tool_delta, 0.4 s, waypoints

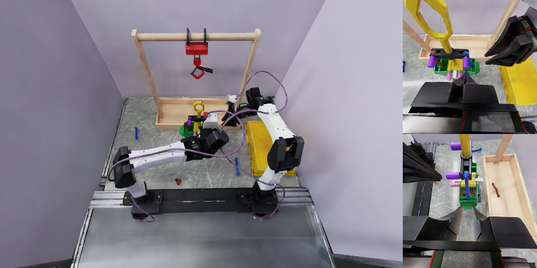R 117 718 519, -91 42 2, 4 3 100, 28. L 39 684 449, 8 30 95, 100 -4 -7, 0. Camera 968, 0 85 53, 100 0 0

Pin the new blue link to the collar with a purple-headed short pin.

R500500500500500500501 L504498511503505503500
